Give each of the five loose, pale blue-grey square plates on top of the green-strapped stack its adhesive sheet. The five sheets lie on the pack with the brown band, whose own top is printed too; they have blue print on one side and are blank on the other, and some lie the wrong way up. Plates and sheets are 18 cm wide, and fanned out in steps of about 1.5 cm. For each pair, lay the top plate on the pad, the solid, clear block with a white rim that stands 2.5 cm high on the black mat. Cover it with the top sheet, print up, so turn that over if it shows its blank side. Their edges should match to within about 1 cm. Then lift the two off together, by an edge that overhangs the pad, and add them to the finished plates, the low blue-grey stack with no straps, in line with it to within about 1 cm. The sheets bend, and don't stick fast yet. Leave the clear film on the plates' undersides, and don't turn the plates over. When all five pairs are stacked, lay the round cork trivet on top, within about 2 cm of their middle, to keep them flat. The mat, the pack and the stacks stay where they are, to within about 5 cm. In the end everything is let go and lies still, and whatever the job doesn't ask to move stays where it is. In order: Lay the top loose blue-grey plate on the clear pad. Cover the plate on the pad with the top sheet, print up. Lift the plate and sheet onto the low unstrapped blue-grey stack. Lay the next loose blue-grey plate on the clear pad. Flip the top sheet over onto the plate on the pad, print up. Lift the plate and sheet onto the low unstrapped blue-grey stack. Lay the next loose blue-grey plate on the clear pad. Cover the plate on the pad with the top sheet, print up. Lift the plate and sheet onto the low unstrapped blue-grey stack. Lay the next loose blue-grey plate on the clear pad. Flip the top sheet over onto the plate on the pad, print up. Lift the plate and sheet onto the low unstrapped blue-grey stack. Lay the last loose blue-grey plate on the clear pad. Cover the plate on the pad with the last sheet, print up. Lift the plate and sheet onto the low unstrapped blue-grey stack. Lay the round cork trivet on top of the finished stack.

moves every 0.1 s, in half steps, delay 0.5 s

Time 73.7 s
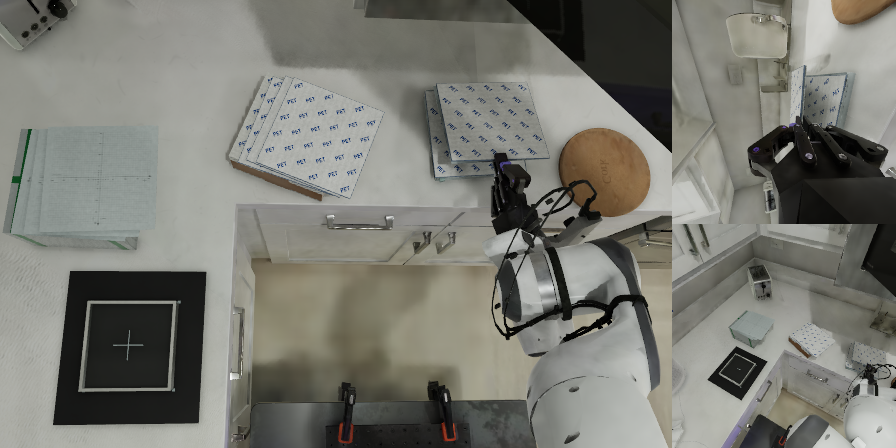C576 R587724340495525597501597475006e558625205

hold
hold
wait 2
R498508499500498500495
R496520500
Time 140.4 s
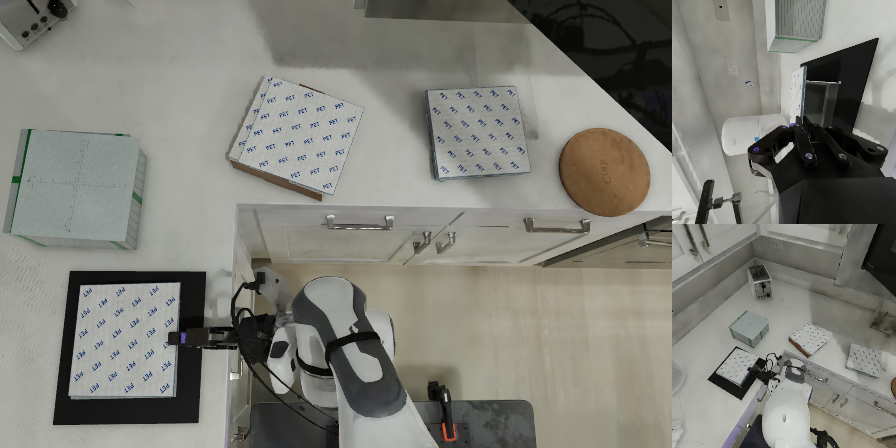C576 R447726261402520501520598499006e540622188

R654454572495516497495
R654472576494526499495
R653484578494540499495
R652492580494548499495
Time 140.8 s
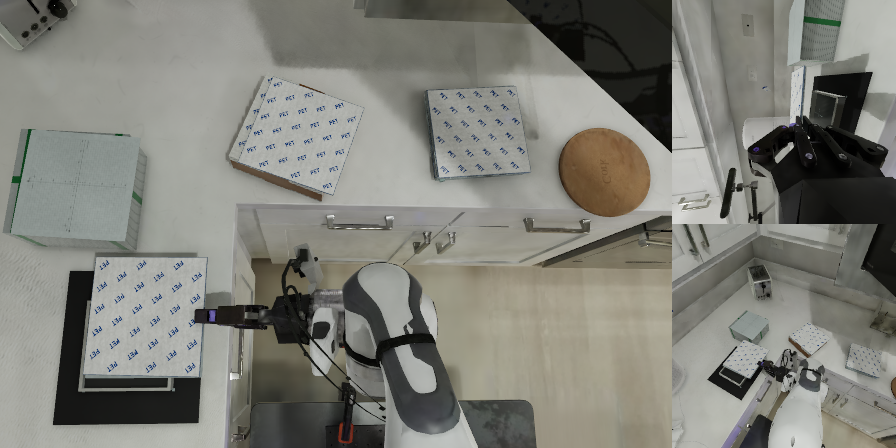C576 R459713269401513502513599501006e543621182

R653500583494556499495
R652502584494562499495
R654500585494566499495
R652500584496566500495
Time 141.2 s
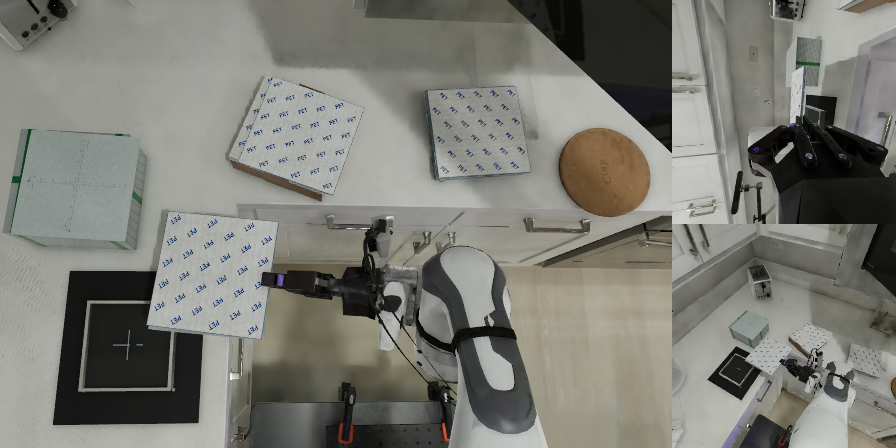C576 R488707284402515516516599500006e546621180

R654498585496568500495
R654498585497568501495
R655500588497566501495
R656502594498566499495
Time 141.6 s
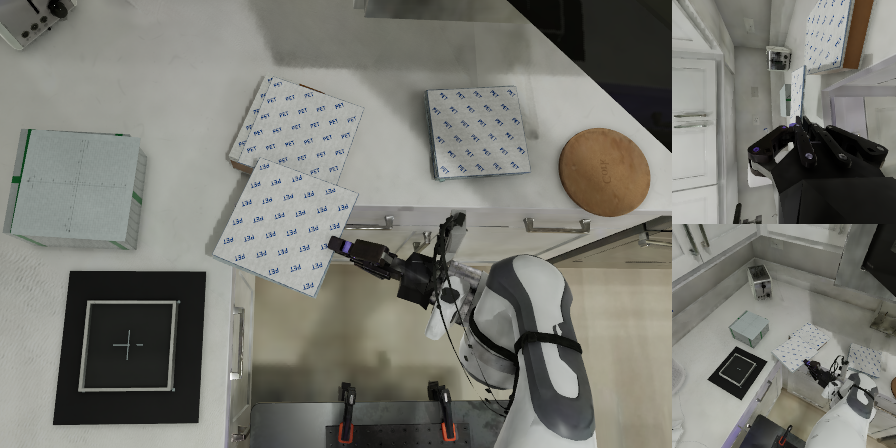C576 R510709297410518540517598494006e548621180

R657512601498566499495
R657520605498564499495
R651532604497562501495
R646540604497558501495
